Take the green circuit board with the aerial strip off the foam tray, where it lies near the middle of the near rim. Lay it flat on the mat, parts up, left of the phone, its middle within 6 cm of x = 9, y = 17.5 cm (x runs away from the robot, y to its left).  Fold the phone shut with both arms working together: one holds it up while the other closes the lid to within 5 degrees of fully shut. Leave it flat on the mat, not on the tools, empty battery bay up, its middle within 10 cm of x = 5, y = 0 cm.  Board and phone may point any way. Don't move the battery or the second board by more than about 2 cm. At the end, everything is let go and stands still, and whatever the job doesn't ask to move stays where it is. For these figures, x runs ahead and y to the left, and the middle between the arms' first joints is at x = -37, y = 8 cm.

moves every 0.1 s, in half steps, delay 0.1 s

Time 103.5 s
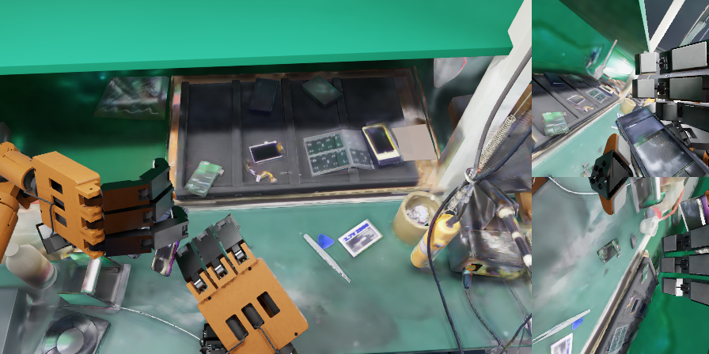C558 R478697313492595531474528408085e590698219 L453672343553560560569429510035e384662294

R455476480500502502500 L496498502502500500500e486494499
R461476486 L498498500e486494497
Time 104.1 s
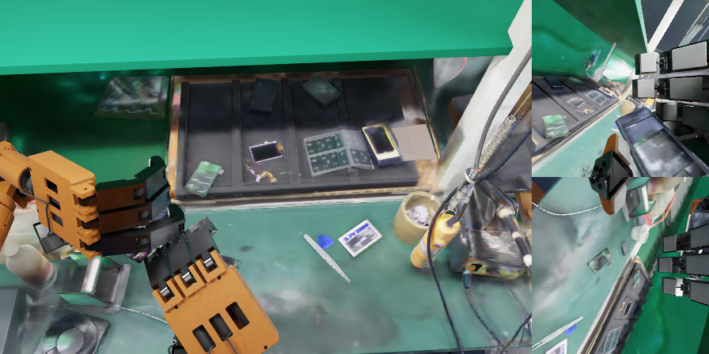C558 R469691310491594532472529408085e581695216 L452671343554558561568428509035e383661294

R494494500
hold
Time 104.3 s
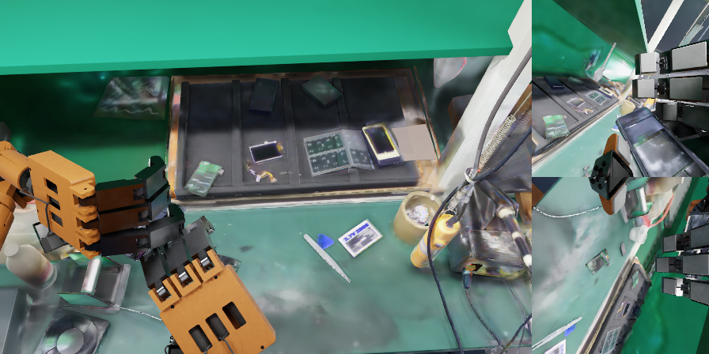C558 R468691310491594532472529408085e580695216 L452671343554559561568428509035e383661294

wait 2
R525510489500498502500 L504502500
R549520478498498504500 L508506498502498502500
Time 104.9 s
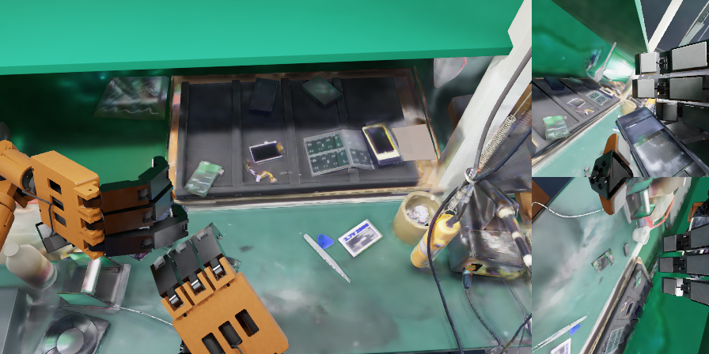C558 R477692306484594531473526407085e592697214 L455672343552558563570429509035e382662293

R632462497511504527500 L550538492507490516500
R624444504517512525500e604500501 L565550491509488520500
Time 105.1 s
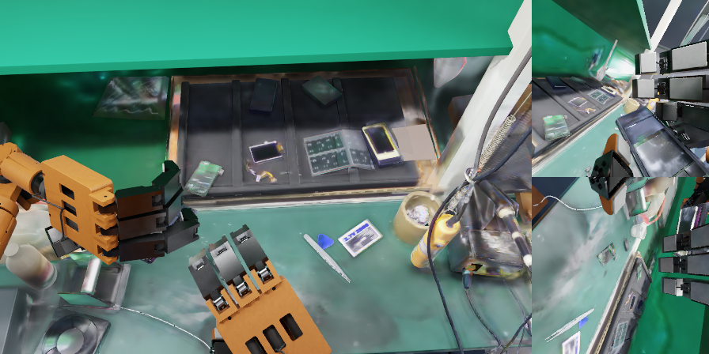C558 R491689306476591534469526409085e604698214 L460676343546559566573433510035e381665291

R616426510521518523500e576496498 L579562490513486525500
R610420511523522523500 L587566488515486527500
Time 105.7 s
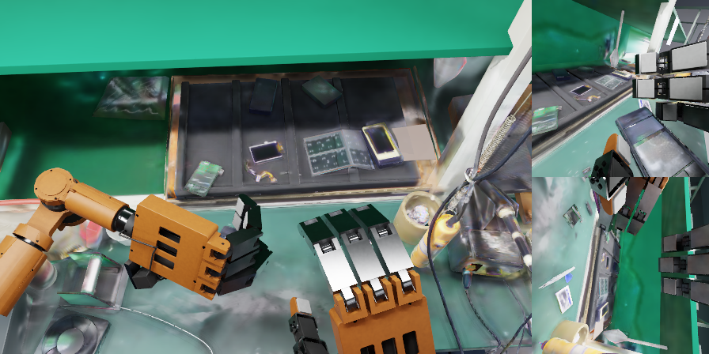C558 R524662309470571564440538429085e617696210 L486697340515559579589457515035e384674283

R552448507516518509500e504502510 L589568488515486527500
R536464506510512506500e505504514 L585570490515486525500
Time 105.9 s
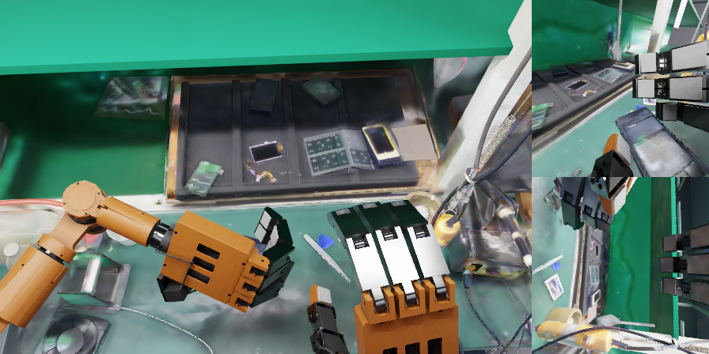C558 R530657310473566570434540437085e618696211 L495704339505556583592465518035e389677282

R516482503504504504500 L565572491509490518500
R506496500 L548572494507494512500
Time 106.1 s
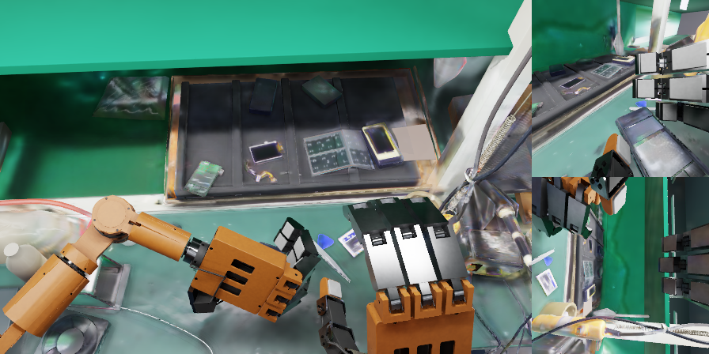C558 R532655310473565572432540438085e618696212 L503711337498553585594471520035e394679281

L528564497504498506500
L516554499
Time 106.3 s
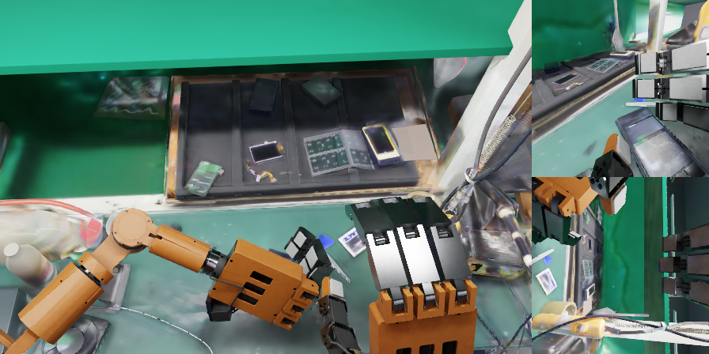C558 R532655310473565571432540438085e618696212 L506718338495551586594474520035e397680280

L508538498
L504528498e515512487
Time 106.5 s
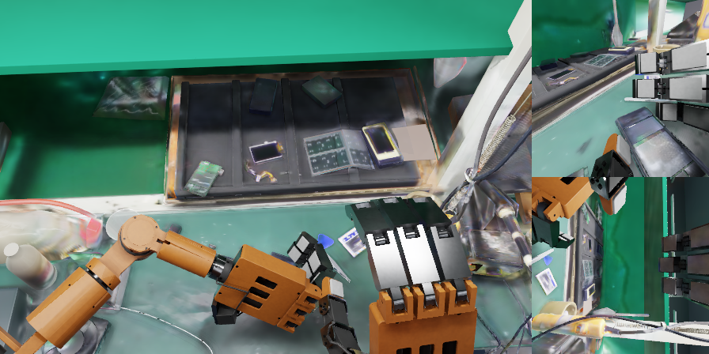C558 R532655310473565571432540438085e618696212 L506723337496551586594474520035e399681279

L502518498e513510489
L502512498
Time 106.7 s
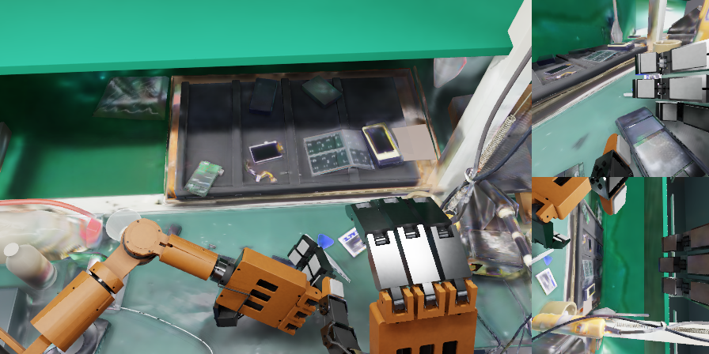C558 R532655310473565571432540438085e618696212 L507725337495551586594474520035e400682278

L502504500
hold
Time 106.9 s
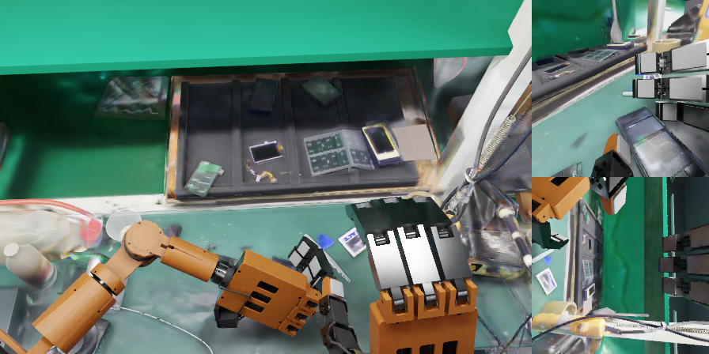C558 R532655310473565571432540438085e618696212 L507726337496551586594474520035e400682278

hold
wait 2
L500500500500500500540
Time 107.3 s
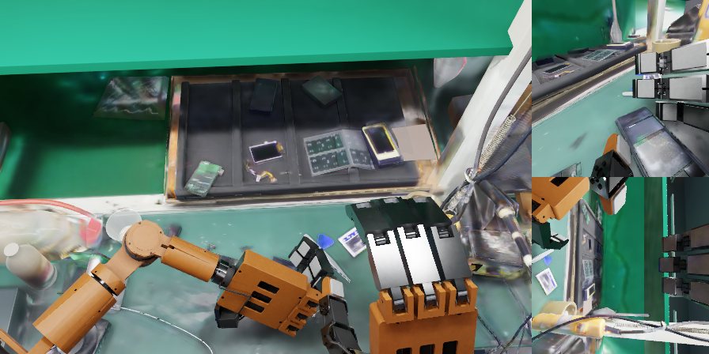C558 R532655310473565571432540438085e618696212 L507726337496551586594474520035e401682278

L500500500500500500540
L500498500500500500523
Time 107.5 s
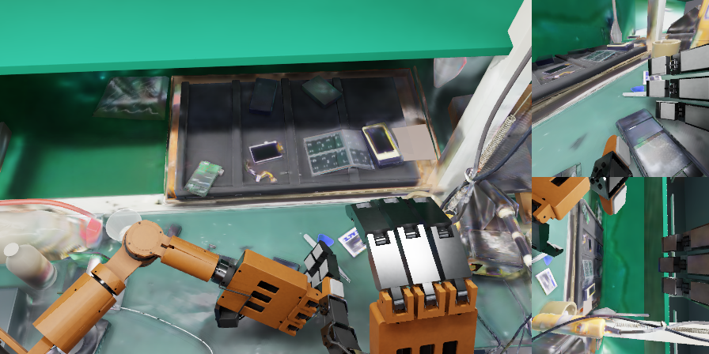C558 R532655310473565571432540438085e618696212 L508725337496551586594473520075e401682278

L500498500500500500509
L500490500
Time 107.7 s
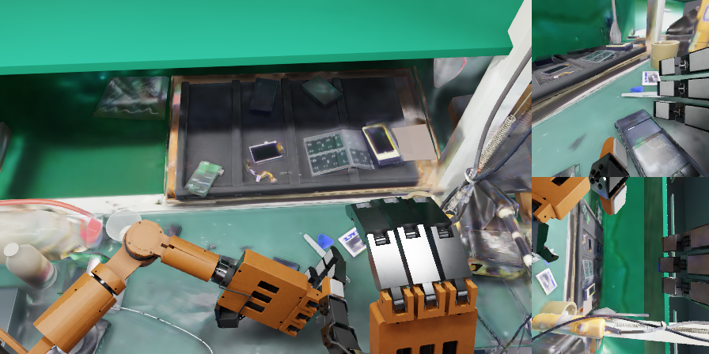C558 R532655310473565571432540438085e618696212 L508725337496551586594473520085e401682278

L500484500
L498460498
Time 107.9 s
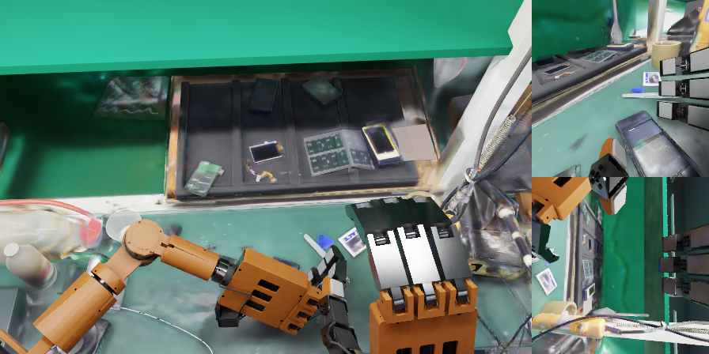C558 R532655310473565571432540438085e618696212 L507724337495552585594473521084e400682278

L498438498
L481420481
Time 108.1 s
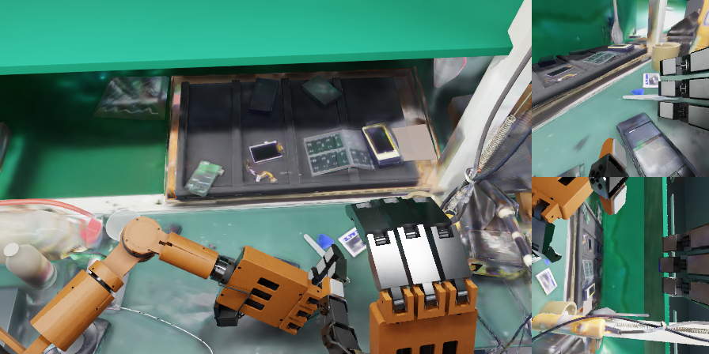C558 R532655310473565571432540438085e618696212 L507718336495552585594474521084e398681279

L464410462
L454430452
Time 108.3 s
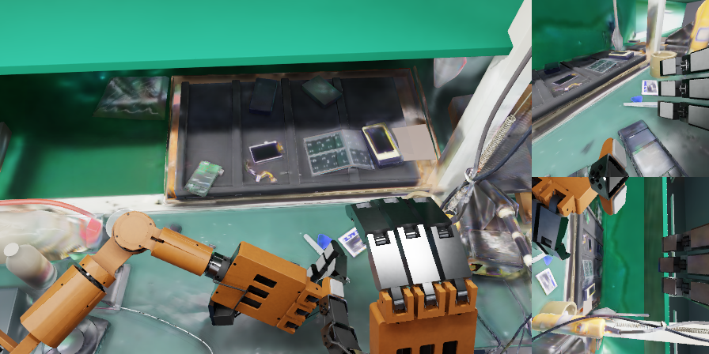C558 R532655310473565571432540438085e618696212 L504709332495552585594474521084e394680279

L454452452e453508476
L464472464e467510478
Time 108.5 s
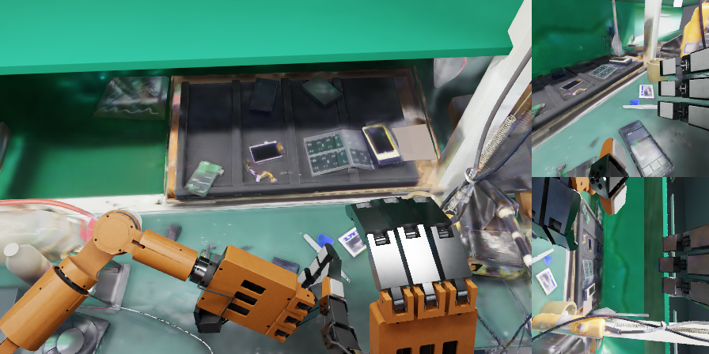C558 R532655310473565571432540438085e618696212 L499703327496552586594473520084e389680278

L473482473
L487490485
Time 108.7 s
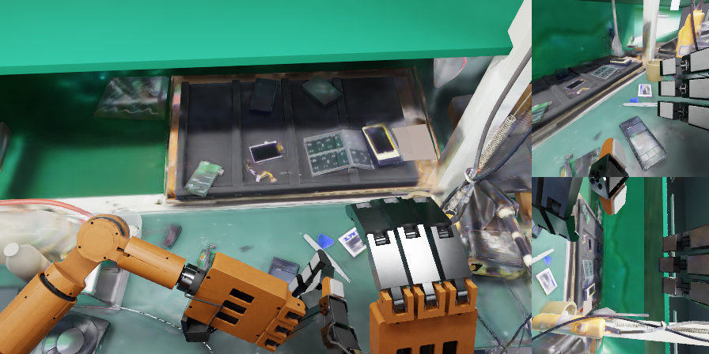C558 R532655310473565571432540438085e618696212 L496701324496551586594474520084e386681276

L496498498
hold
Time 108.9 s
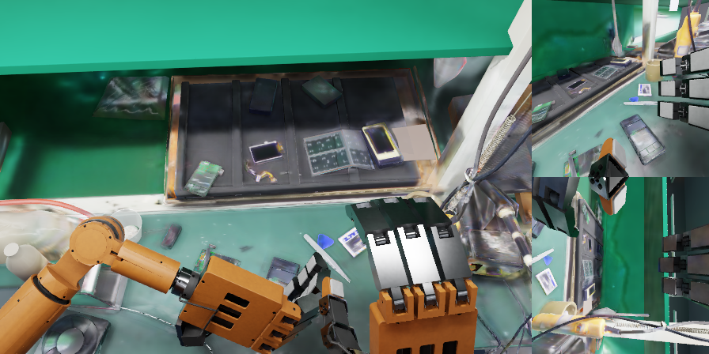C558 R532655310473565571432540438085e618696212 L496701323496551586594474520084e385681276

hold
hold
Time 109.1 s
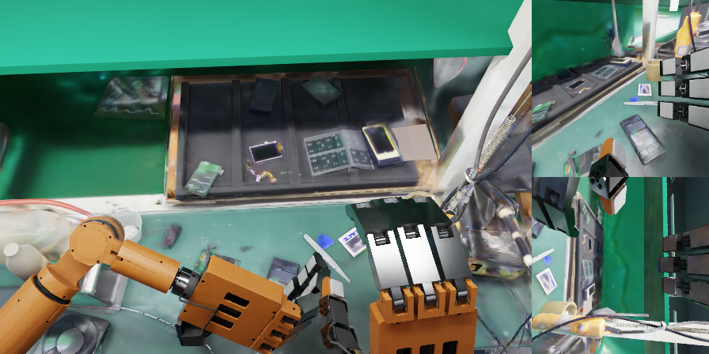C558 R532655310473565571432540438085e618696212 L496701324496551586594474520084e385681276

hold
hold
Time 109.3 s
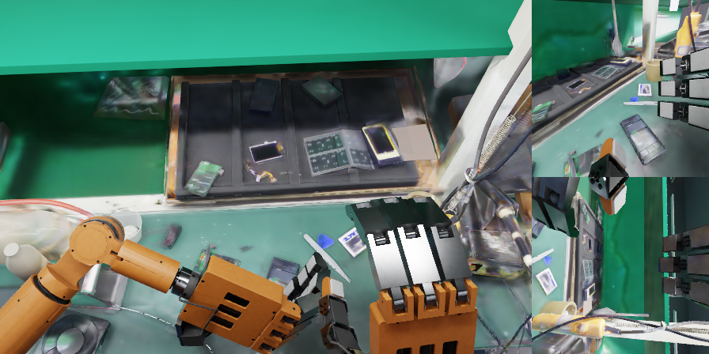C558 R532655310473565571432540438085e618696212 L496701324496551586594474520084e385681276

hold
hold
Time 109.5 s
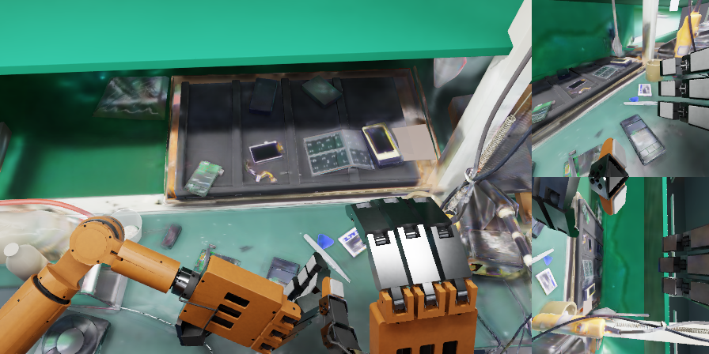C558 R532655310473565571432540438085e618696212 L496701324496551586594474520084e385681276

hold
hold
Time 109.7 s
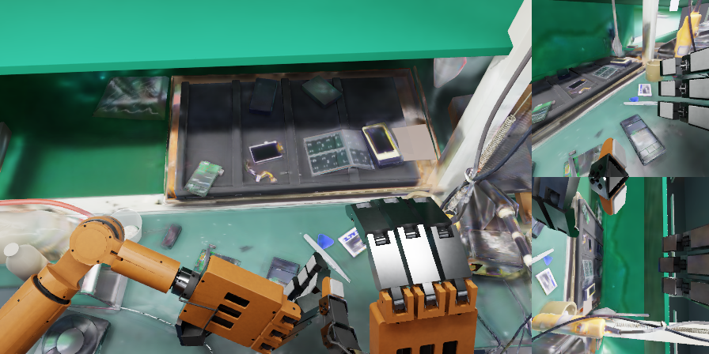C558 R532655310473565571432540438085e618696212 L496701324496551586594474520084e385681276

hold
hold
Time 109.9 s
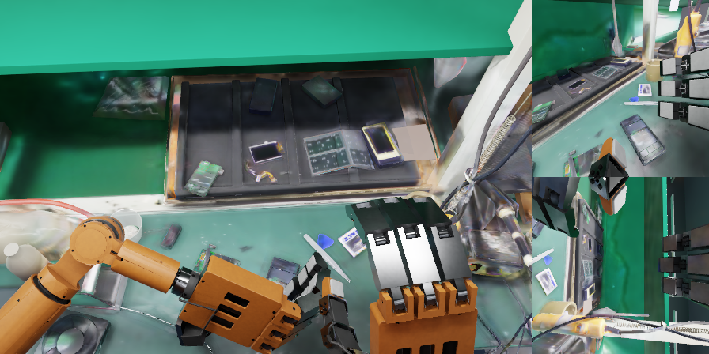C558 R532655310473565571432540438085e618696212 L496701324496551586594474520084e385681276

hold
hold
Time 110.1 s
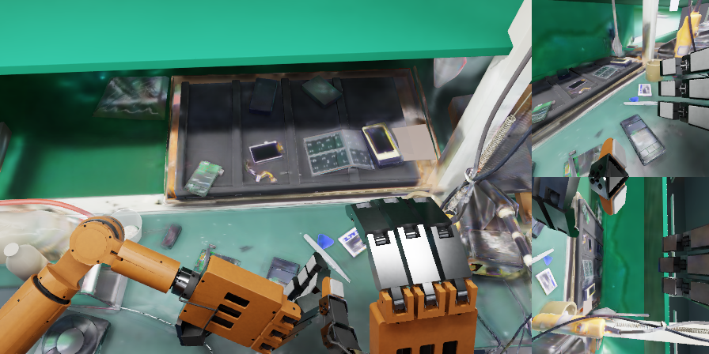C558 R532655310473565571432540438085e618696212 L496701324496551586594474520084e385681276

done
